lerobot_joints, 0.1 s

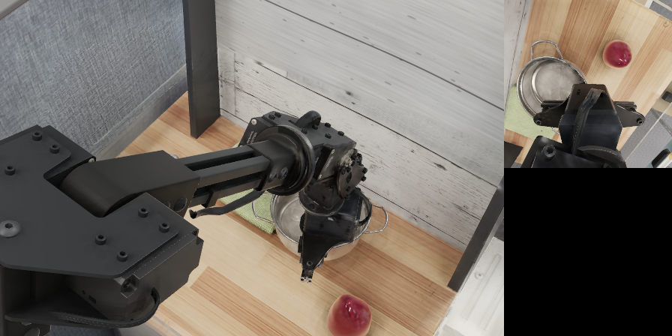R joints -2 18 18 1 52 63, 328 -14 52, 1 1 -100, -92 -40 -1, 6. Camera 35 -158 612, 48 36 -80, 59 -80 0
{"j1.pos": -1.7, "j2.pos": 18.3, "j3.pos": 17.9, "j4.pos": 0.6, "j5.pos": 51.7, "j6.pos": 62.6, "grip.pos": 12}

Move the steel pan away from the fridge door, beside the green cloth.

{"j1.pos": -2.3, "j2.pos": 24.0, "j3.pos": 13.8, "j4.pos": -0.1, "j5.pos": 50.6, "j6.pos": 74.7, "grip.pos": 0}
